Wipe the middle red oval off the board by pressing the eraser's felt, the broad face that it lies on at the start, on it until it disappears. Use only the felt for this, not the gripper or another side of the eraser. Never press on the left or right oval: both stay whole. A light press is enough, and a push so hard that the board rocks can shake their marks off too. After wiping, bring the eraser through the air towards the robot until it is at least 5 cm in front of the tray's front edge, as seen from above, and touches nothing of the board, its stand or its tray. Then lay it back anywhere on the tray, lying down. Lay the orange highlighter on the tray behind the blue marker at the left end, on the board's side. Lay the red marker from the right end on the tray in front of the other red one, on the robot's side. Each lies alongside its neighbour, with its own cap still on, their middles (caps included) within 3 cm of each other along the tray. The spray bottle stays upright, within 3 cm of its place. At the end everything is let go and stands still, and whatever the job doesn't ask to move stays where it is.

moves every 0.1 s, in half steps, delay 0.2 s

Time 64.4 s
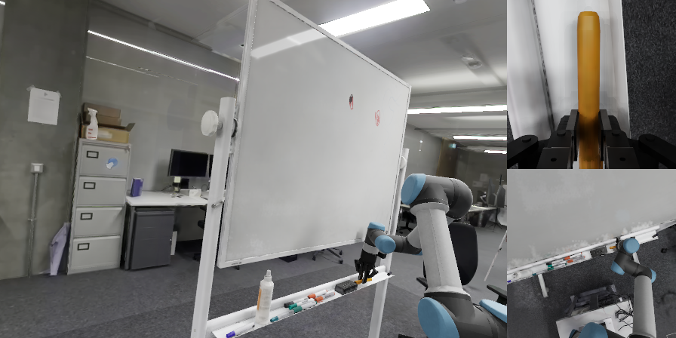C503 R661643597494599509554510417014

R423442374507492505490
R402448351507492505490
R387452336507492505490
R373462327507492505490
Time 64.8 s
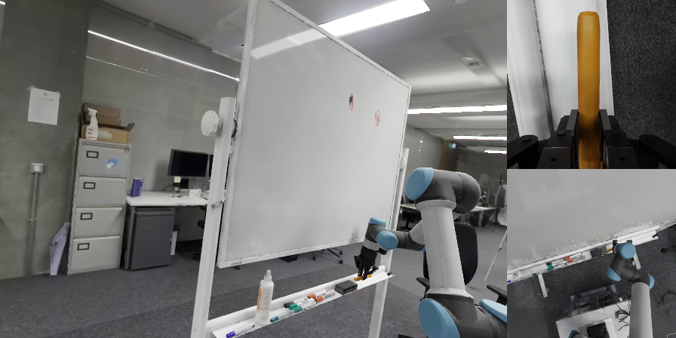C503 R654636586493599510556513418014

R363470325505494504490
R356478325505494504490
R353484328505496504490
R351486327503496503490
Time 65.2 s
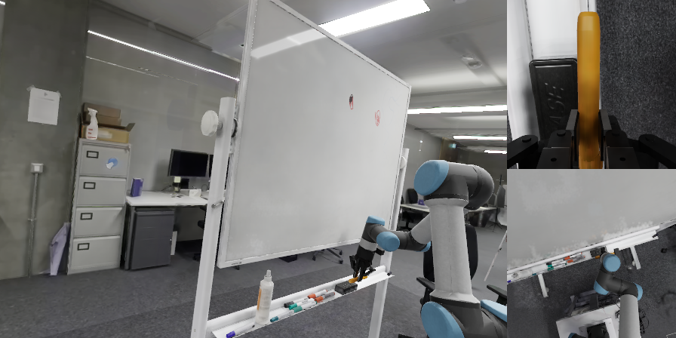C503 R636632563490599512558516420014

R350488329504496502490
R350490329
R350490329504496502490
R351490327504496502490
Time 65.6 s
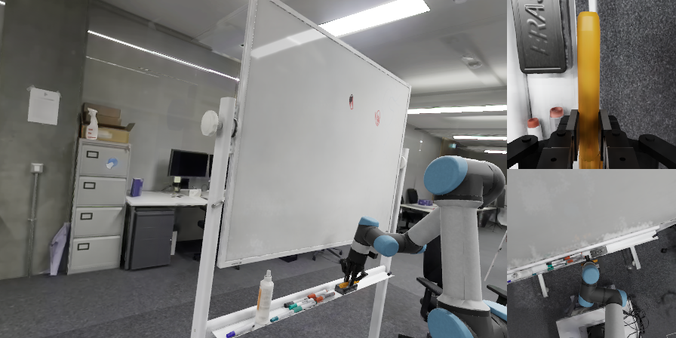C503 R618631543489598514560517422014

R351490327503496503490
R351490327503496503490
R350490329503496503490
R350492331
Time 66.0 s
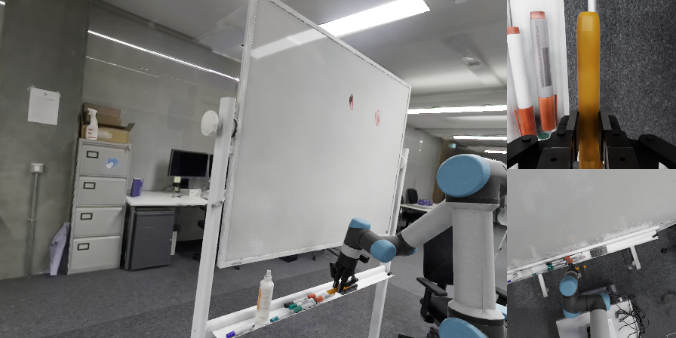C503 R599630523488598515561519423014

R347492332504496502490
R344494335
R341494336
R339498341504498502490
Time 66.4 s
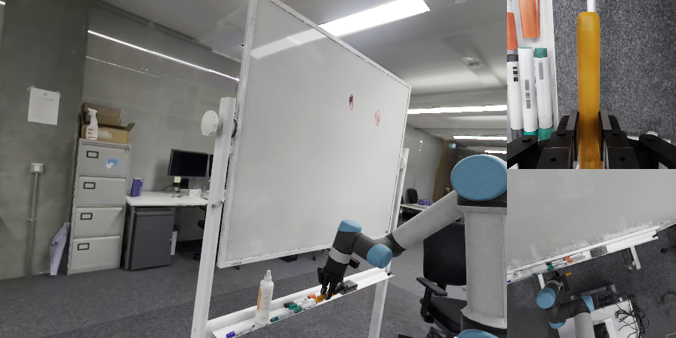C503 R583629505487598515562520424014

R336500343
R332502347
R329504348
R328506352
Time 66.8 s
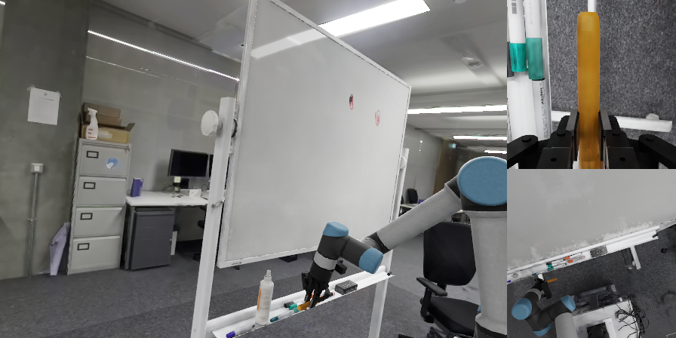C503 R561629484487598517562521425014

R325506353
R328508361
R332508369
R338512400
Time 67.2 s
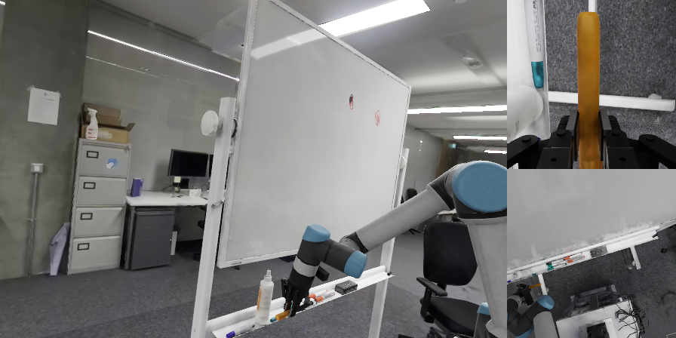C503 R543629469487598517562522425014

R345514431
R354516482
R361520526
R379520560
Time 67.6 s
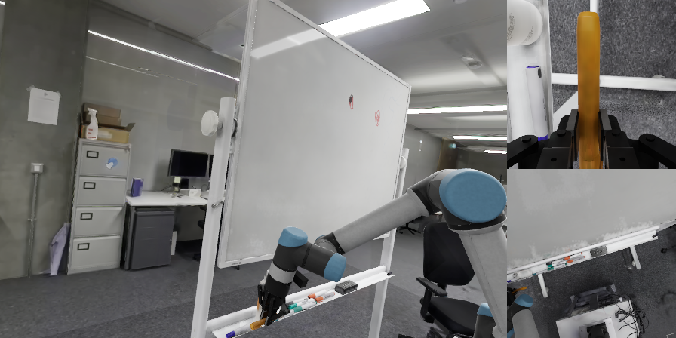C503 R523631458486598517562522425014

R396520582
R421516580
R443514569
R464510550
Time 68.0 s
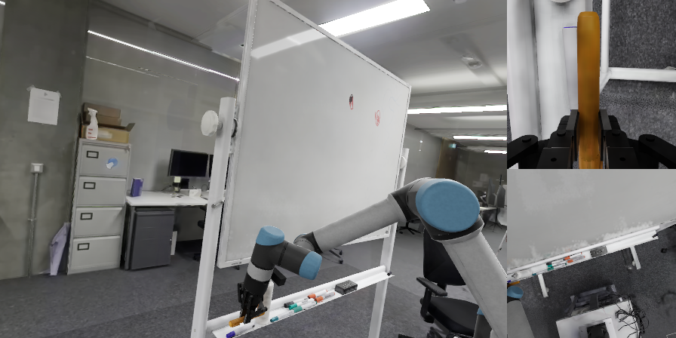C503 R509633465486598517562522425014

R480506533
R490504520
R497502512
R499500508
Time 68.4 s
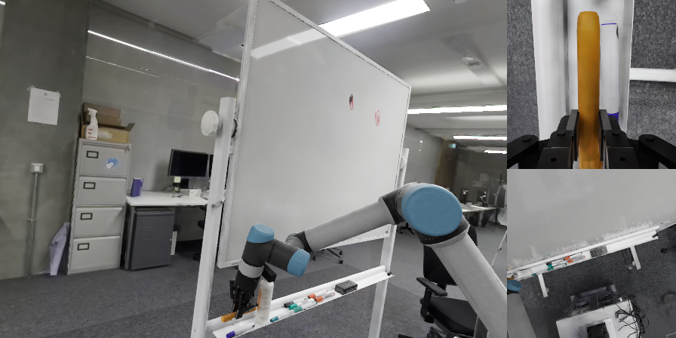C503 R504634470486598517562522425014

R501500507
R500500504
hold
hold
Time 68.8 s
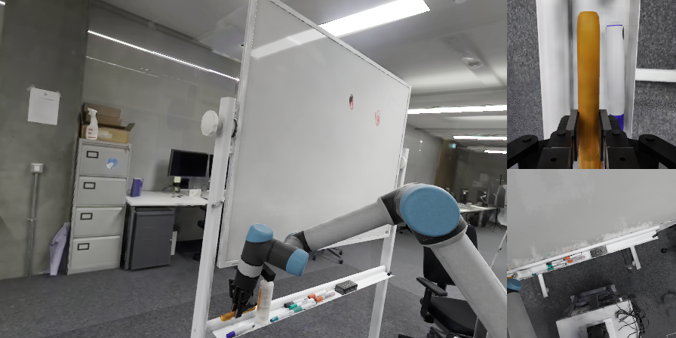C503 R504634471487598517562521425014

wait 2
R500510500
R498518504
R494536508
R493550512
R493554512
